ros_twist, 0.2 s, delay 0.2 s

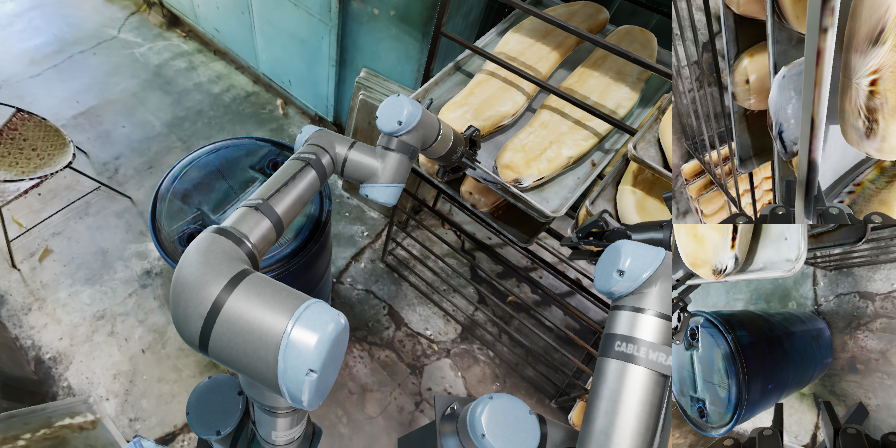R 272 -361 422, 37 43 -82, -52 -63 -57, 30. L 530 -237 336, 27 -67 -69, 56 -47 68, 14. Camera -97 45 1063, 52 2 -85, 6 -100 1

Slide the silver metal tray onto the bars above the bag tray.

right_twist: {linear: {x: 0.000, y: 0.000, z: 0.000}, angular: {x: 0.00, y: 0.00, z: 0.00}}
right_gripper: {position: 0.030}
left_twist: {linear: {x: -0.002, y: -0.001, z: -0.002}, angular: {x: 0.18, y: 0.22, z: 0.00}}
left_gripper: {position: 0.000}
